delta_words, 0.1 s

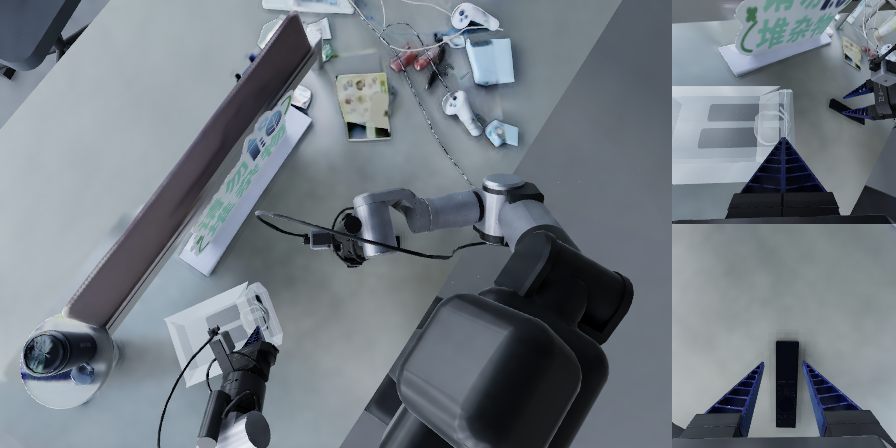R 26 1203 175, -25 97 -2, -6 1 100, 59. L -172 1115 -29, 1 71 70, 87 -35 35, 2. Camera 1249, 0 98 19, 100 0 0

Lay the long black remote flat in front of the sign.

R right 4 down 9 away 7 tipaway 1 cw 3 tipright 5 close 1 L left 10 up 9 near 4 tipaway 1 tipright 4 close 2
